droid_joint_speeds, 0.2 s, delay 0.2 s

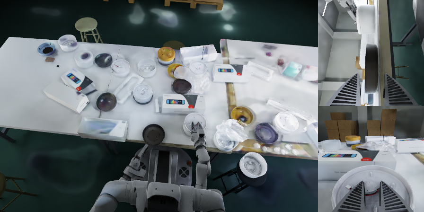R joints -108 3 3 -131 -6 -37 12, 574 -217 103, 94 8 -34, 9 -100 0, 34. L joints 128 28 11 -100 79 -4 39, 376 138 19, 91 -41 0, 0 0 -100, 55. Camera -112 25 1411, 53 3 -85, 10 -99 2

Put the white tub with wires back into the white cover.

[0.00, 0.00, 0.00, 0.06, 0.00, 0.06, -0.01, 0.76, 0.00, 0.00, 0.00, 0.00, 0.00, 0.00, 0.00, 0.54]
